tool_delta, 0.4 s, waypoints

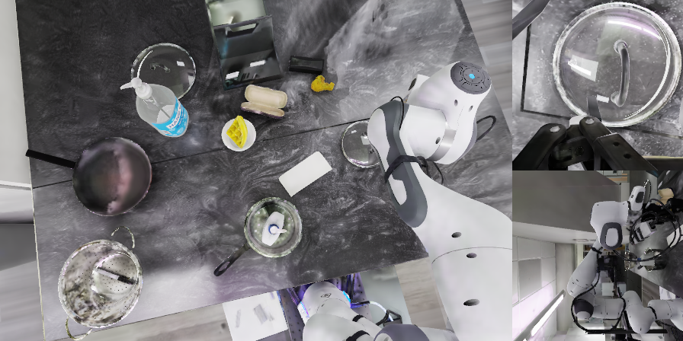R 365 783 226, 1 100 -1, -93 1 -38, 60. Camera 935, -2 99 15, 100 2 0

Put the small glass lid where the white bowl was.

R497501498499499500499
